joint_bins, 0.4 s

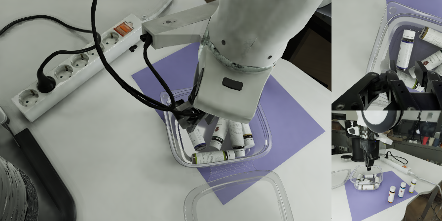R joints -16 30 17 -126 -36 158 -44, 565 35 82, 11 -8 -99, -97 22 -13, 34. Camera 756 163 555, -30 -34 -89, -75 66 0

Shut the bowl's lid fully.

146 127 131 143 119 89 98 97
